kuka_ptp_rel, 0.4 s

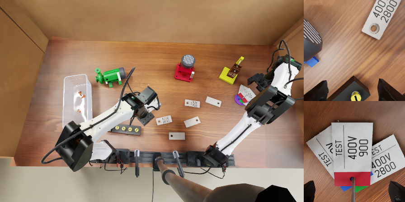R joints -36 135 122 -77 0 20, 368 -521 91, 0 1 -100, -85 -53 -1, 79. L joints -41 81 52 -52 3 7, 194 73 105, 8 -15 -98, -73 -68 5, 51. Camera -37 23 930, 36 2 -93, 4 -100 -1

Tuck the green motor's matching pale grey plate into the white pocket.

R: GRIP(79.8)
L: PTP_REL {A1 -7.50, A2 15.27, A3 10.54, A4 -1.13, A5 -1.32, A6 6.92}
L: GRIP(52.8)
